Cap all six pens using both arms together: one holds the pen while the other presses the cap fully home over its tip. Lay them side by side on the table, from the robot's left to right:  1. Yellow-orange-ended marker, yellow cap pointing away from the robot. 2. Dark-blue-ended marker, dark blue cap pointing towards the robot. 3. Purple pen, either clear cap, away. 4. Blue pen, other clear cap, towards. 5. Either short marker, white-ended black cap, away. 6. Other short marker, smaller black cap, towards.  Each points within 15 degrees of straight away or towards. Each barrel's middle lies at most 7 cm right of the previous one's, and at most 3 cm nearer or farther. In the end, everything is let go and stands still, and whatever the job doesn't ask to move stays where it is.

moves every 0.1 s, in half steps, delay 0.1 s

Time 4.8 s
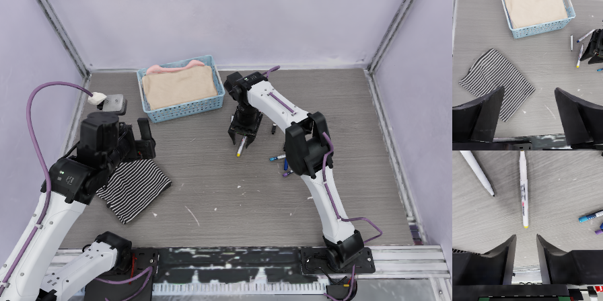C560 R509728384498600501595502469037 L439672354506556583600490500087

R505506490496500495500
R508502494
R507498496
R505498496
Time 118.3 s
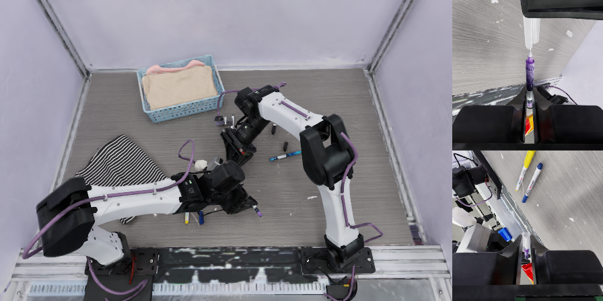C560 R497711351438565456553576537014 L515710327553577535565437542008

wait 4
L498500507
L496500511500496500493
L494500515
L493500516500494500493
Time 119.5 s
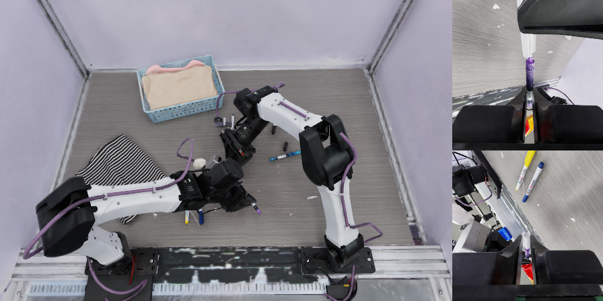C560 R497711350438565455553576537014 L515710329552577536565437543008

L496500508
L496500508
L496500508
L496500508
L498500507
L500500506
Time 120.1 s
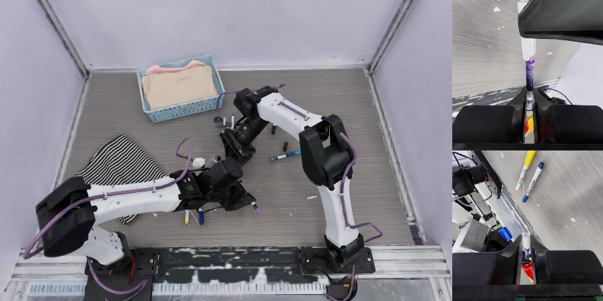C560 R497711350438565455553576537014 L514710330552577536564437543008

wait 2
L498500507
L496500511500496500493
L494500515
L494500515500496500493
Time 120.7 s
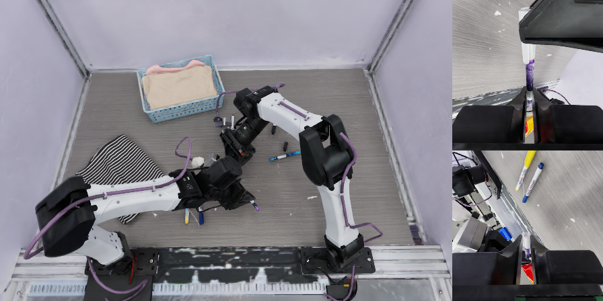C560 R497712351438565455553576537014 L514711331552577537564437544008

L494500515500496500493
L493500516500494500493
R503498497 L493500516
R505498493499498498490 L495500512503496500493
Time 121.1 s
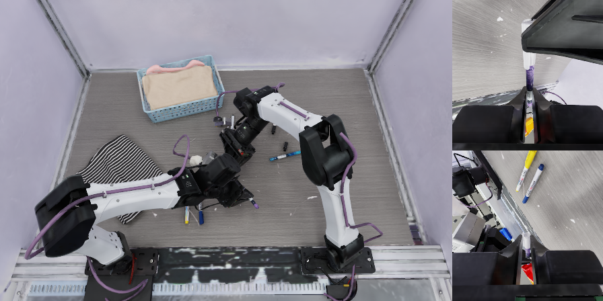C560 R497711351438565456553576537014 L513711333551578537563437546008

R506498492 L495500512
R507498489496498495490 L494500515504494502493
R508498488496498495490 L493500516504494502493
R510498487493498495490 L490502519505492503493
R508498485493498495490 L490502522505492503493
R510498484492498494490 L488502523507490505493
R511498483492498494490 L487502524507490505493
R512498480491498492490 L486502527507488505493
R513498478491498492490 L483502530508488506493
R515498477489498491490 L482504531508488506493
R515498474488498489490 L482504534508486506493
R516496473487498490490 L480504535509486508493
R517496470485498489490 L478504537511484507493
R518496469484498487490 L478504539512484508493
R518496469485498489490 L478504539512484508493
R518496469485498489490 L478504539512484508493
R518496469485498489490 L478504539511484509493
R518496469485498489490 L478504539511484507493
R518496469485498489490 L477504538511484507493
R518496469485498489490 L478504537511486507493
R518496472487498488490 L483504530511488507493
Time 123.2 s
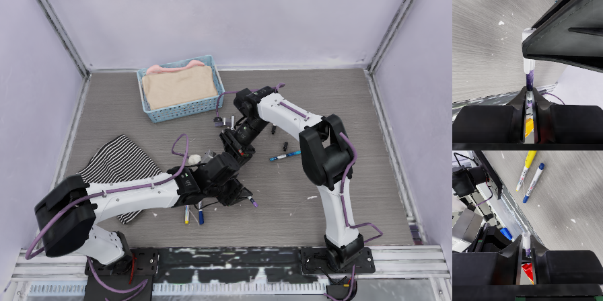C560 R497712350438564455553577536014 L512711334550578538562437546008

R518496472487498488490 L483504530511488507493
R518496472487498488490 L483504530511488507493
R518496472487498488490 L483504530511488507493
R516496473487498488490 L483502530511488507493
R516496473487498488490 L483502530511488507493
R516496473487498488490 L483504530511488507493
R518496472487498488490 L483502530511488507493
R518496472487498488490 L483502530511488507493
R516496473487498488490 L483504530511488507493
R513496478489498491490 L488502523507490505493
R510496484492498494490 L493502516505494503493
R505494490495498497490 L498500507504496502493
R502494496498498501490 L504500499503500500493
R497494500501498502490 L508498491502502499493
R495494504503500503490 L513498484499506498493
R497494503 L510498487
R497494503 L509498489499504498493
R497494503501500502514 L509498489
R497494503501500502512 L509498489
R497494503501500502511 L509498489
R494494508504500505500 L514498480497508497493
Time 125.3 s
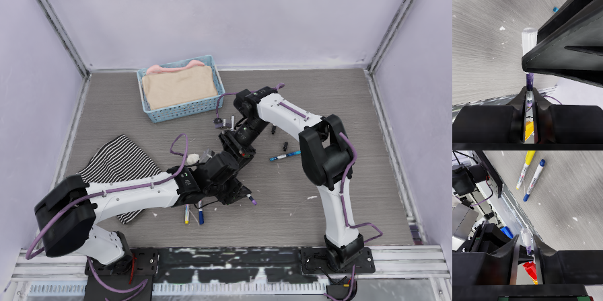C560 R497711349439564453554577535025 L511711336548578541562437547008

R498488523508500506500 L520496470493512495493
R506482529508500506500 L518496472493510495493
R522468542507504502500 L518496475493510495493
R535460557507508499500 L514498480496508495493
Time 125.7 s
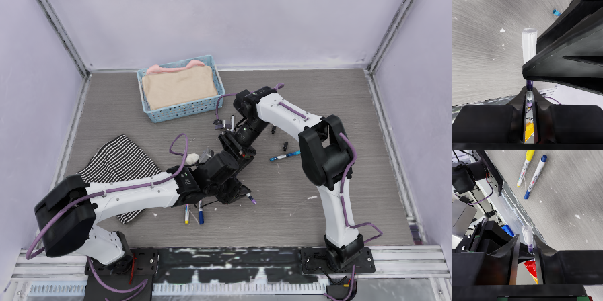C560 R498710348440564452554577535025 L511711335548578541562437547008

R547464562501518489500 L507500489497506500493
R556478560496526477500 L502502496498506504493
R560498549490532467510 L491508505500508513493
R557508543488536461510 L484512509500512521493
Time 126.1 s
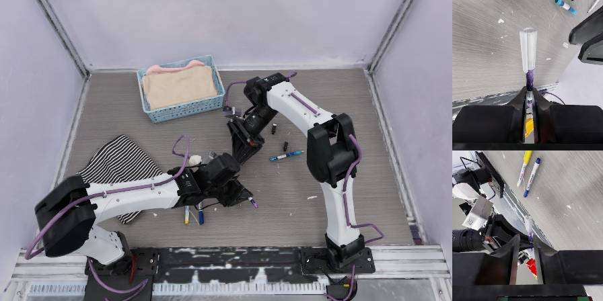C560 R504704355439567458559574531026 L512711333550578537563437546008

R555510543489540459508 L473520512500518531493
R553510547491542458500 L462530511497522539493
R553508547492546460500 L448536513495524546493
R553508547495546460500 L437540509493528550493
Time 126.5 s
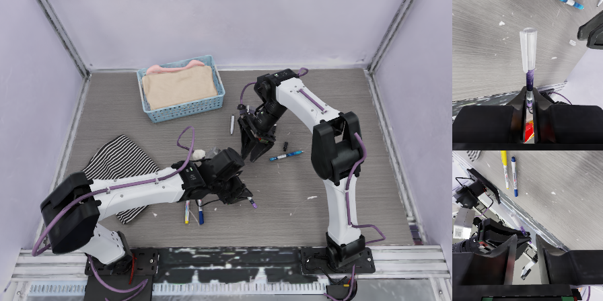C560 R512706359445574461576563514034 L512711334545583533572444540008

R553506547496548461500 L432540503491532552493
R553506544496548461500 L426538499489534552493
R552504543499550462500 L422536495486536551493
R553506541500552463500 L420534495483536551493
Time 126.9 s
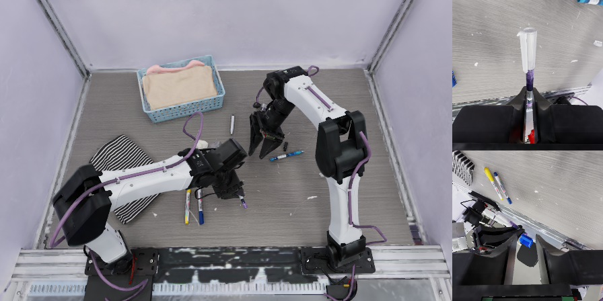C560 R519707363452582467587549494034 L506714335532591526587461531008

R555510540500552463500 L417532492480538551493
R555512543502552465500 L414532489478538548493
R554514549504554465500 L415536486475538545493
R554516549504554465500 L415540483474536543493
